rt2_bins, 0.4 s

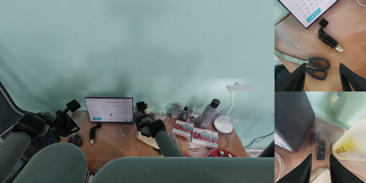R 491 40 31, 62 24 -75, 37 -93 0, 26. L 389 358 143, 34 -28 -90, -67 -74 -2, 51. Base. Camera 63 61 714, 69 0 -72, 0 -100 0

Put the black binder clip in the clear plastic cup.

0 128 128 129 128 128 128 182 128 132 135 129 134 106 108 128 128 128
